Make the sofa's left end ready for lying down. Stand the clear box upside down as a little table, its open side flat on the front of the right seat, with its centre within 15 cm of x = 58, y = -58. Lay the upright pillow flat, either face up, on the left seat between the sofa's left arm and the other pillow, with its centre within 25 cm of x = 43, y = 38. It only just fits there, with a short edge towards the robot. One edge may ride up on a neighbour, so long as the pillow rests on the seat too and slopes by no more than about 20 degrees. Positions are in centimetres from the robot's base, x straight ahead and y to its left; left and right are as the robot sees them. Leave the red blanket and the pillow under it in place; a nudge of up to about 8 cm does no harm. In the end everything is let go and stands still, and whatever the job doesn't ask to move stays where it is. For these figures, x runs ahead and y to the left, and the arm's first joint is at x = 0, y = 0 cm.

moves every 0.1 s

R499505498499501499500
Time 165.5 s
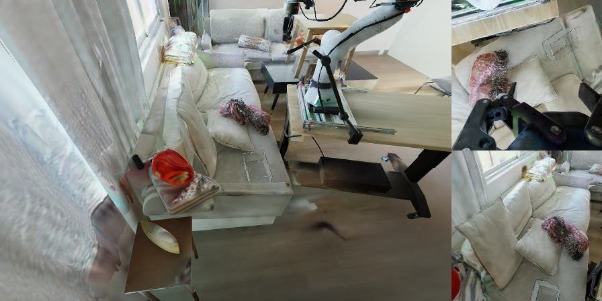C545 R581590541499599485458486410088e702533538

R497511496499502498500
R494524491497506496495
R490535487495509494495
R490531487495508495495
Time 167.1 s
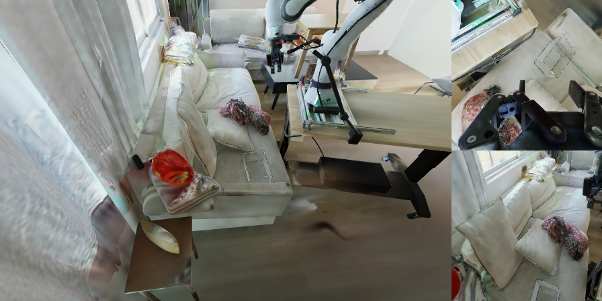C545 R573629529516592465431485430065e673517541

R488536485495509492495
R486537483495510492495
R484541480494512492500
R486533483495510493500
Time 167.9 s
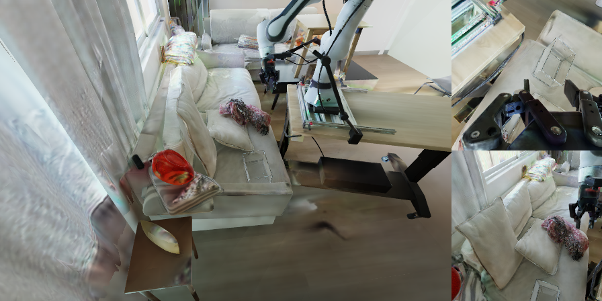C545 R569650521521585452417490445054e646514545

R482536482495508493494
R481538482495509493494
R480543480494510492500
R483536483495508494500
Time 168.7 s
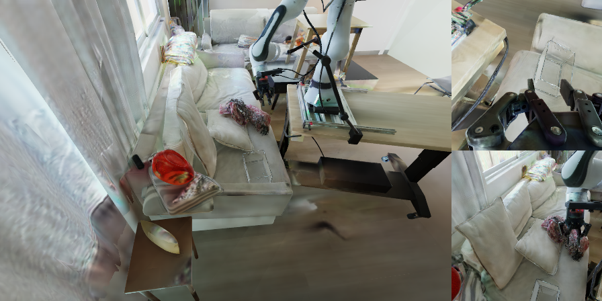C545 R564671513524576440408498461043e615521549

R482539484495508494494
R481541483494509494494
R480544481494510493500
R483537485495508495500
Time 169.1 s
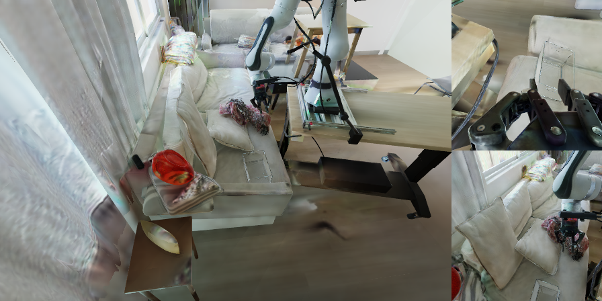C545 R561682509524572434405504469037e602529550

R483540485495508495495
R482542484494509495495
R481545483494510494500
R483536487495508496500
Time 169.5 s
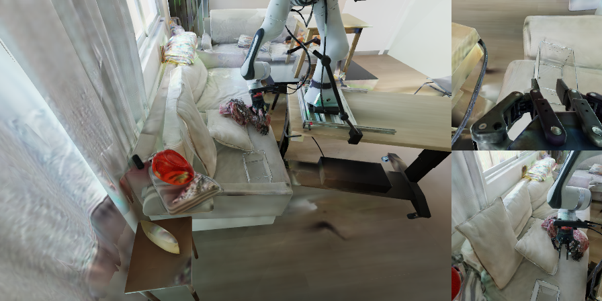C545 R559693505523567429403509477032e591539552

R486540488495508496500
R488542488495508497500
R490542488496507497500
R495546489497506498500
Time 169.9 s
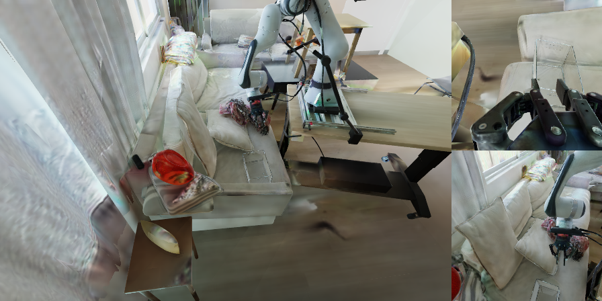C545 R558704502522563425402513483032e582550554

R498545491498504499500
R500541492498503500500
R498531494498503501500
R498525495
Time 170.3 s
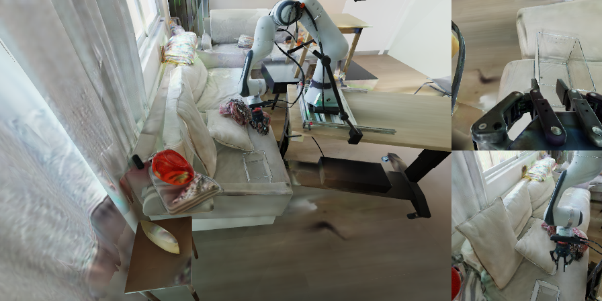C545 R560715501522561424402515484032e576560555

R497520496
R497517497
R497515497
R497513497
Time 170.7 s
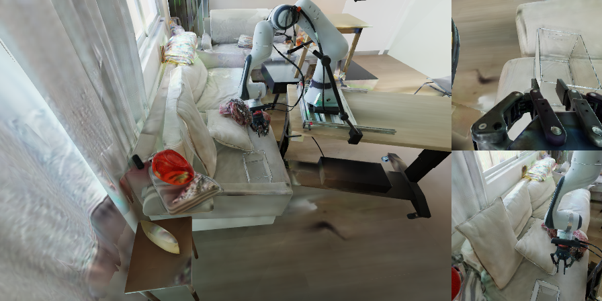C545 R561720500521561423402515485032e574565555

R497511498
R497510498
R497510498
R497510498
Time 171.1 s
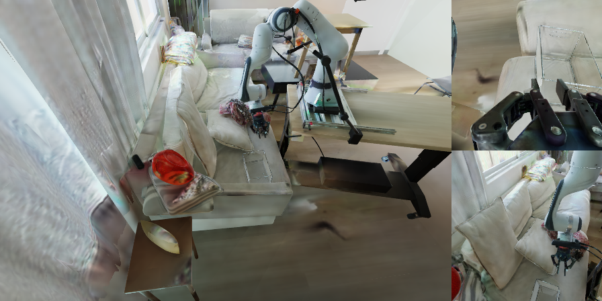C545 R562723500521560423402515485032e574567555

R496508498
R495506498
R494503499
R493502499
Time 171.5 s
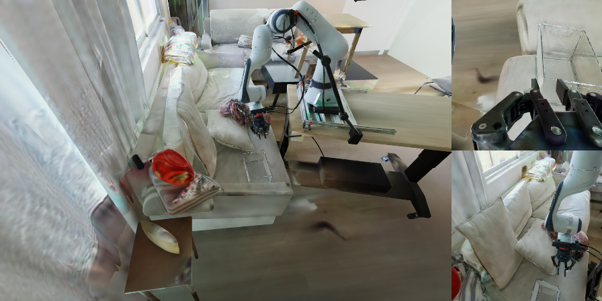C545 R563724500521560423402515485032e573569556

R493501499
R494501499
R495501499
R497501499
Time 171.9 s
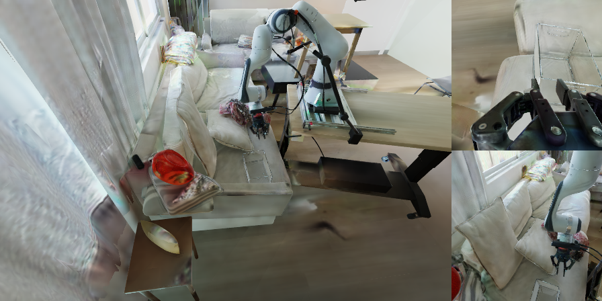C545 R561725500520561423402513486032e573569556

hold
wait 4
R501503496
R502506491
R505515479
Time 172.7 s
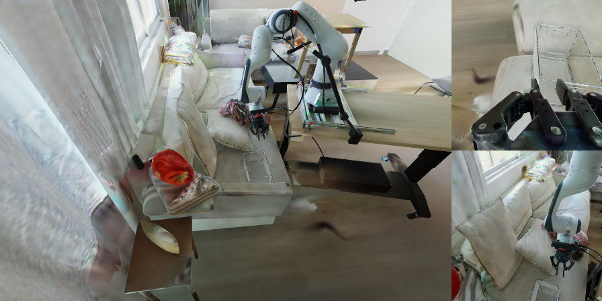C545 R561725498519561423402513486032e572570556

R507523470
R507521474
R508525471
R507527470
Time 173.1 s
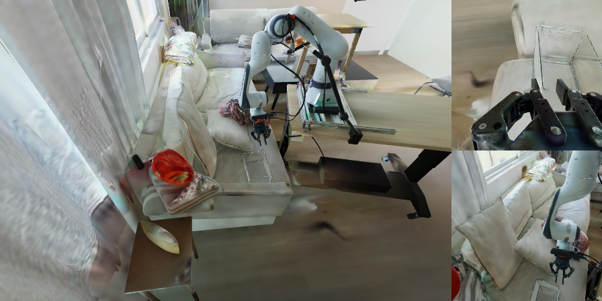C545 R564731490519560422402513487032e571576554

R504523475500499501500
R504523475
R504522478
R502518484
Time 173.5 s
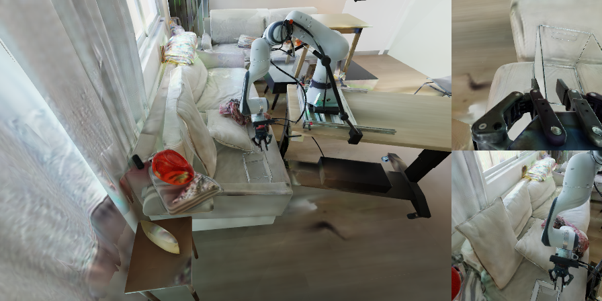C545 R565736482518560422402513486032e569582551

R502517485
R502515487
R502512489
R502511490
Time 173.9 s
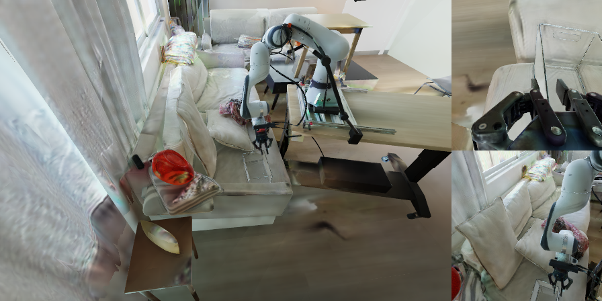C545 R566740479518560422402512487032e569586549

R502510492
R502510492
R502510492
R502509493
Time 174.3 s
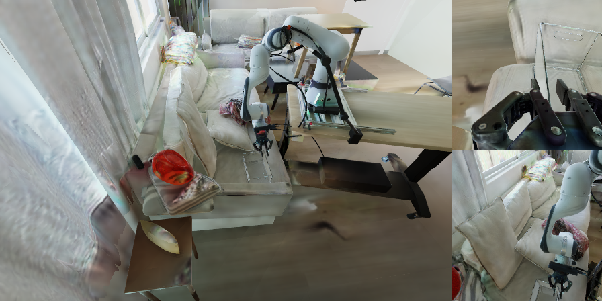C545 R566742477518560422402512487032e568589548

R502509493
R502507495
R501505497
R501504498501499500468
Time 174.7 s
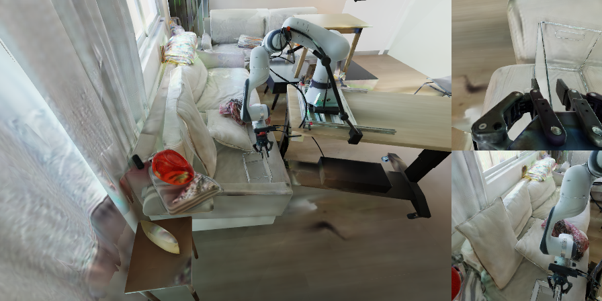C545 R567743475518560422402512487030e568590547

R501503499501499500468
R501502499501499500472
R501502499501499500481
R501502500501499500491
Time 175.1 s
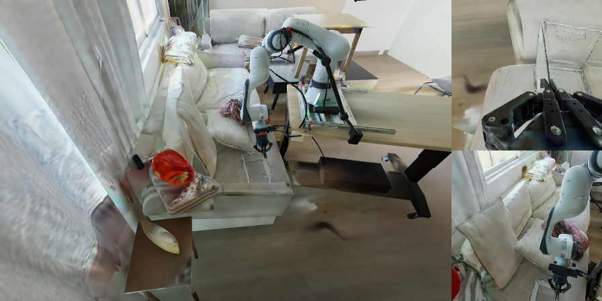C545 R567743475518560422402512487004e568591547

R501502501
R501501501
R501501502
R501501502
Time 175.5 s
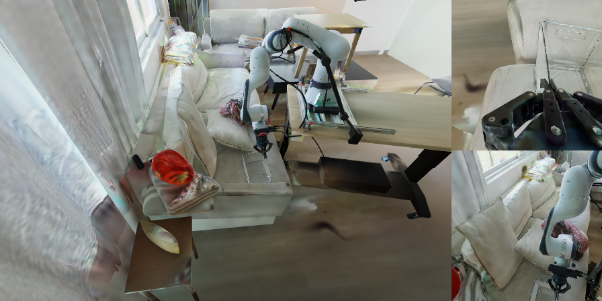C545 R567744474518560422402512486004e568590546

R501501502
R501501503
R501501503
R501501502
R501501502
R501500502
R501500502
R501500502
R501500502
R501500502
R501500503
R500498503
R500495503
R498487505
R496480506
R494467508
R492455509
R492440510
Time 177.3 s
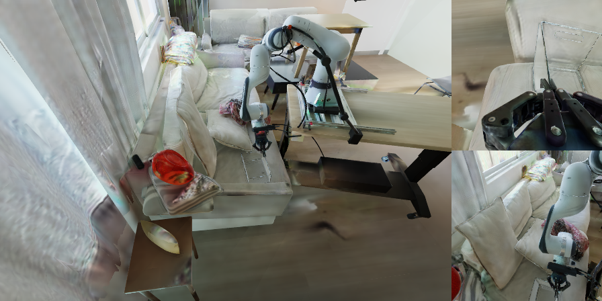C545 R564741476518561423402512487004e569586546

R492430511
R494421514
R496416518498499499496
R499413525500499500496
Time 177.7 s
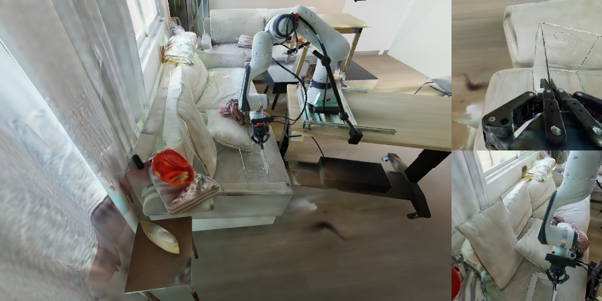C545 R559725480517563424401511488004e572571547

R504431521
R507430525502499500496
R509429530506498501496
R508424537509498502496
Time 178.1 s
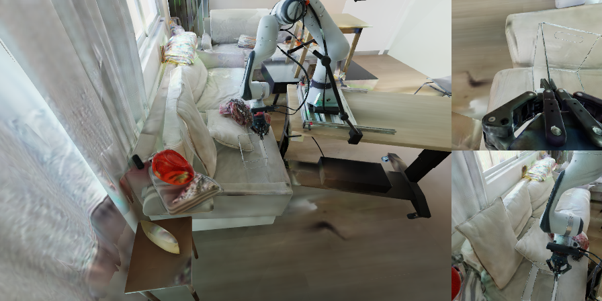C545 R558710486515567427401510489004e579555547

R507436531508498502496
R507434537512499504496
R508433543516499505496
R509430551521499506496
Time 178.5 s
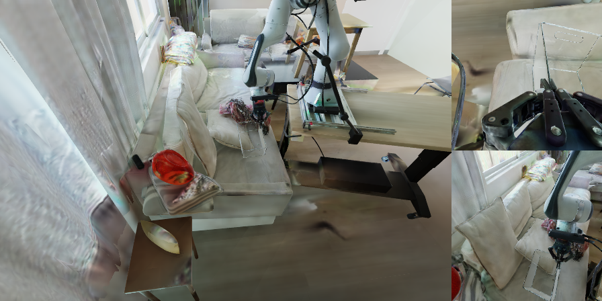C545 R556695496512575435401507490004e591538546

R510443540516499505496
R510440542517499506496
R511442549519499506496
R510442560522500507496
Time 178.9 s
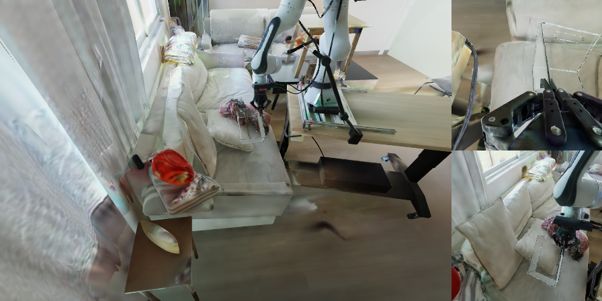C545 R556683506509584447401504490004e606526544

R509447561521500507496
R510452557518501507496
R511459554517501507496
R511471541512500505496
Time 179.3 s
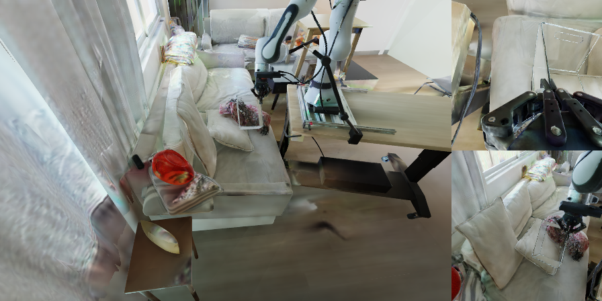C545 R555670522502594465400499491004e626517544

R510475541512500505496
R509477545512500505496
R507477553514501505496
R506480545512501505496
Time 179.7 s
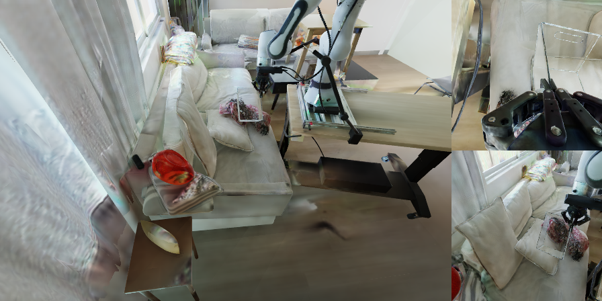C545 R556665533499597474400497491004e635515545

R506479546512501505496
R507478548513500505496
R507477553515500506496
R507480545512501505496
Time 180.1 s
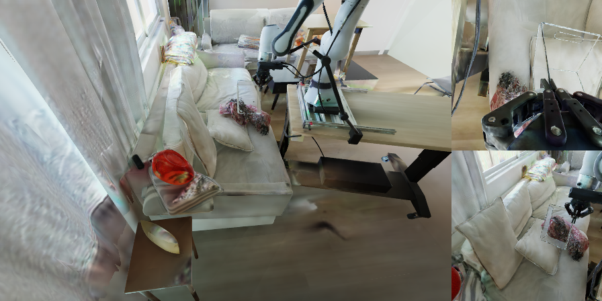C545 R556661545496599485401494491004e642514545

R508481546513501504496
R509481548514502504496
R509481553516502503496
R509484543514502503496
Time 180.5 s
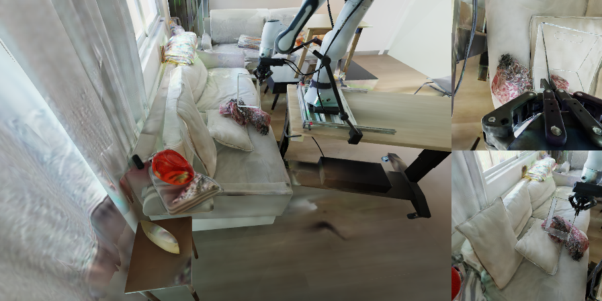C545 R557657557493600495401493492004e647513544

R510486544514503502496
R512487547515503501496
R513487553517504501496
R512489544514503501496
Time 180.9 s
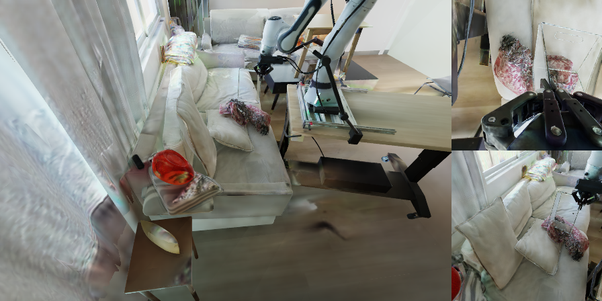C545 R559654568493600506400493495004e650513542

R513490545515504500496
R514491547516505499496
R515491553518506498496
R513492545515505498496
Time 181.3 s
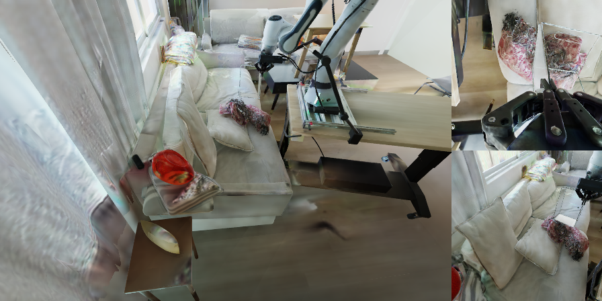C545 R562653580495598518400495499004e650514539

R513492546515505498496
R512492548516506498496
R513491554518507497496
R510492545515505497496
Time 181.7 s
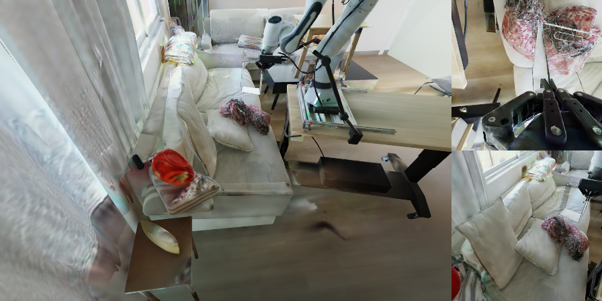C545 R565652592499595531400497505004e647514537

R510492546515505497496
R510492548515506496496
R512493554517507495496
R510495545514506495496
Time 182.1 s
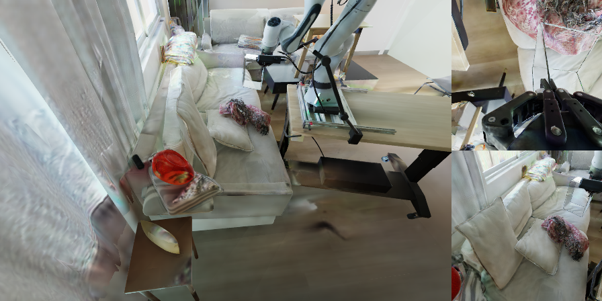C545 R568651604503590543401498511004e644514537

R510496546514506495496
R510496548514506495496
R511495554516507495496
R509495545513506495496
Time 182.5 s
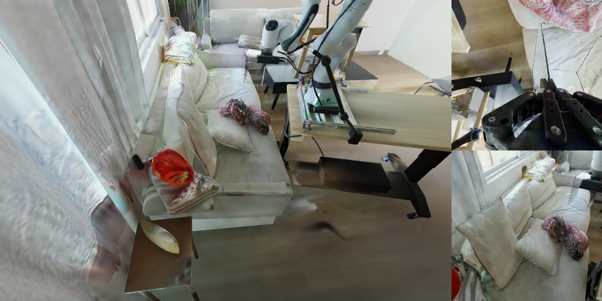C545 R571650616509584553402500517004e639514540

R508496546513506495496
R508496548514506495496
R509495554516507495496
R506496545513505496496
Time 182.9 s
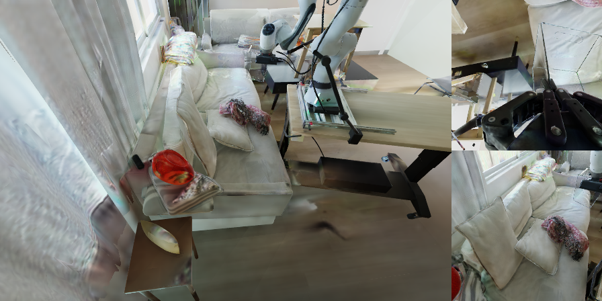C545 R574650626515578561403501523004e636514547

R504501546512504497496
R503504548513503497496
R504506552514503497496
R502513553513502497496
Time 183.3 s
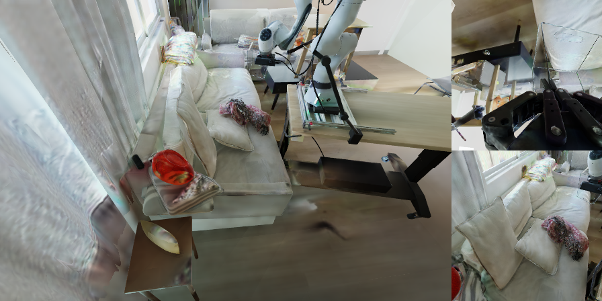C545 R577651639521569569404501528004e633516560

R500519553511501498496
R498523552510500498496
R496528550509498499496
R494532548508497499496
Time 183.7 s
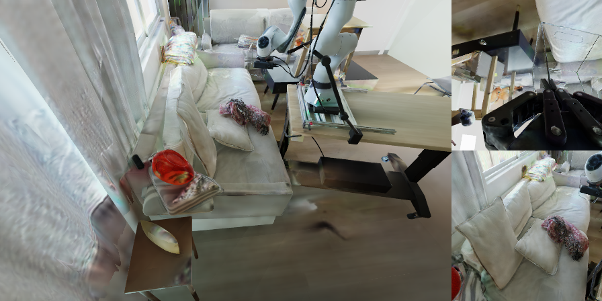C545 R578657650523563574404501529004e630521575

R492534546508495499496
R492526536506496500496
R491526535506496500496
R490525536507495500496
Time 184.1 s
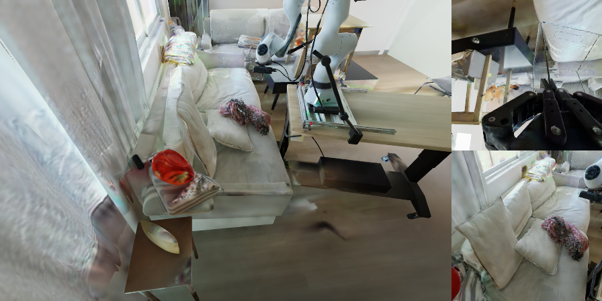C545 R577668660521560577403501525004e627530591

R489527540508494500496
R491522534507495500496
R491525535507495500496
R490526537507494500496
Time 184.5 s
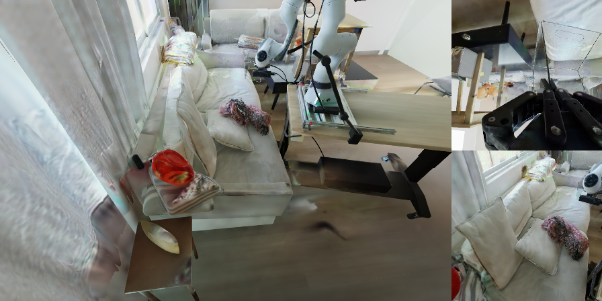C545 R576677668518557580402501521004e624538600

R489528540508494501496e499538536
R491523534507495501496e503533532
R491525535506495501496
R492527537506495501496
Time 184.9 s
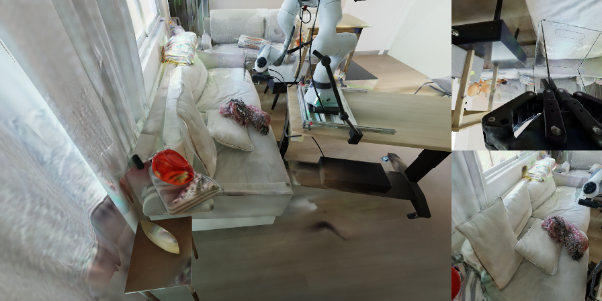C545 R574686675514554583401501516004e623548608

R492529541507495501496
R493523535506496502496e510537528
R492525535506496502496e512540528
R491526536506495502496
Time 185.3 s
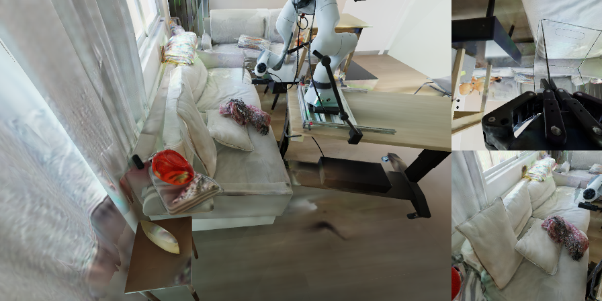C545 R573695683510551586401501511004e622558615

R491528540507494502496
R492522535506495501496
R493523536506496501496e515543521
R492524538506495501496e515545520
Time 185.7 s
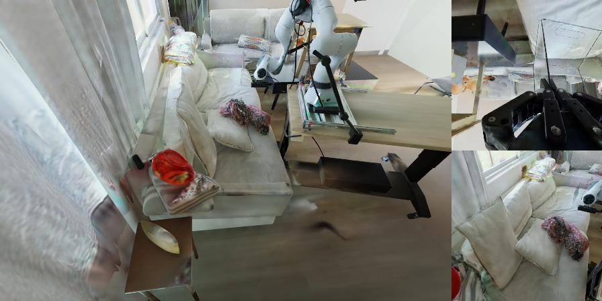C545 R571705691506548588400500506004e623569620

R492527541507495500496
R494522536506496500496
R494524537506496500496
R493522536506495500496
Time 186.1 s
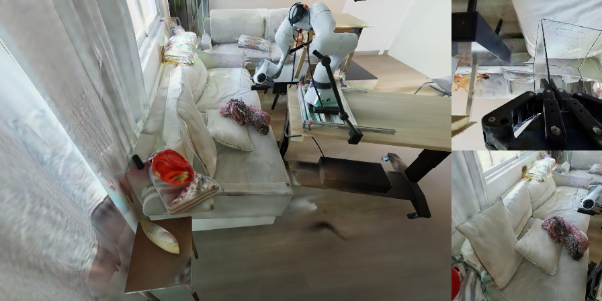C545 R570714698503545590400500503004e624580624

R492521536506495500496
R492517531505495500496
R492514527504496500496
R491511524504496500496
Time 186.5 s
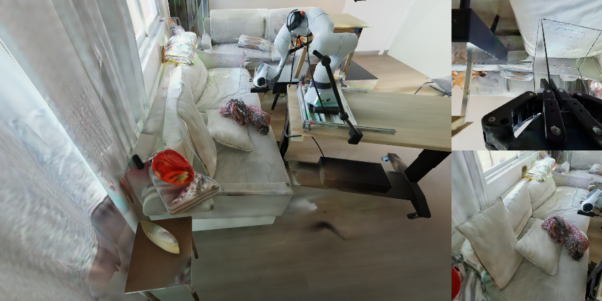C545 R570720704501542591400501501004e624589625

R491508523503496500496
R492505521503496500496
R494504520503496501496
R495501518503496501496
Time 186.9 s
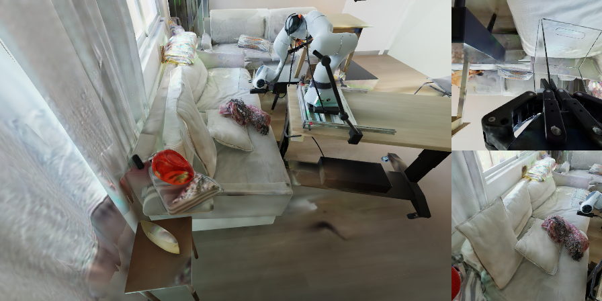C545 R568724708499540592400501499004e623594625

R496501517502496501496
R496501516502497501496
R496501516502497501496
R496499514502497501496
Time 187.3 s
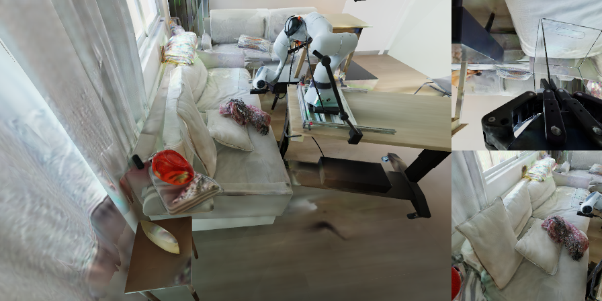C545 R568726710498540592400501498004e623597625

R496497512502497500496
R497496510502497500496
R497494510502497500496
R497494509502498501496
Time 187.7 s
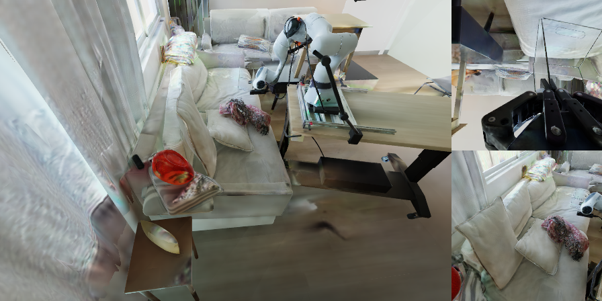C545 R568727710498539592400501497004e623598625

R498493509
R499494508
R500497505
R502499503
